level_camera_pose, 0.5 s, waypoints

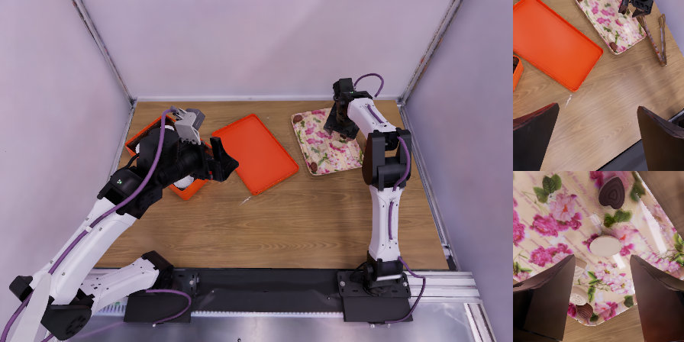R 288 885 705, 21 90 39, 88 0 -48, 60. L -102 629 428, 58 41 71, 81 -37 -46, 86. Camera 952, -2 85 53, 100 2 0
R572721426521590539588500452060 L474657357558541571581463454086

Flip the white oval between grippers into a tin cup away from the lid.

R572732426521590539588500453060
